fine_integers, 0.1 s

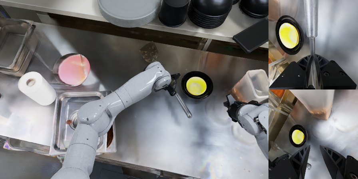R 464 -295 211, 45 8 -89, -67 -63 -39, 29. L 578 -42 100, 31 -31 -90, -57 69 -44, 12. Camera 87 45 1081, 40 9 -91, 22 -97 0
46391,-29501,21147,-25547,11900,-5582,2853,57826,-4233,9968,-9876,27124,-6070,1208

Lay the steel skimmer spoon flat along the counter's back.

46405,-29500,21158,-25552,11909,-5570,2966,61331,-997,10065,-12552,25182,-6099,0
